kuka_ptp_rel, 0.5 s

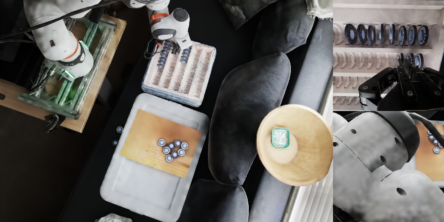R joints 45 59 -2 -118 14 176 27, 375 322 -210, -2 -1 -100, -6 100 -1, 11. Camera 553 -318 1200, -7 20 -98, 94 34 0

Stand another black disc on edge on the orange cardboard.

PTP_REL {A1 -7.46, A2 -8.15, A3 2.23, A4 -9.30, A5 5.24, A6 4.35, A7 1.49}
GRIP(11.3)
